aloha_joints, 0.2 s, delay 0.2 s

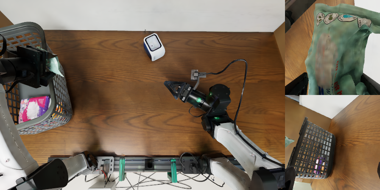R joints 7 73 23 35 -47 53, 311 -85 211, 56 81 -16, 30 -38 -87, 92. L joints 26 85 102 -79 29 -52, 322 317 346, 58 -24 -78, 74 -24 63, 57. Camera 63 34 789, 33 -1 -94, 0 -100 1
[0.453, 1.488, 1.782, -1.378, 0.501, -0.916, 0.58, 0.116, 1.266, 0.410, 0.617, -0.826, 0.931, 0.95]

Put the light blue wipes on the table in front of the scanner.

[0.327, 1.384, 1.592, -1.192, 0.677, -0.936, 0.53, 0.142, 1.436, 0.540, 0.771, -0.981, 1.206, 0.94]
